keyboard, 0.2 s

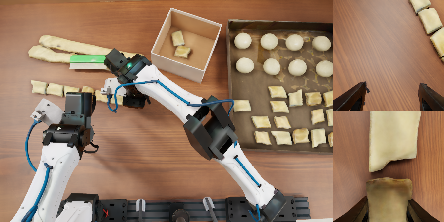R -110 889 311, -12 99 1, 12 0 99, 36. L -306 793 200, -55 77 31, 51 2 86, 52. Camera 919, -1 96 29, 100 1 0

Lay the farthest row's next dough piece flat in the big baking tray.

R> w1 x1
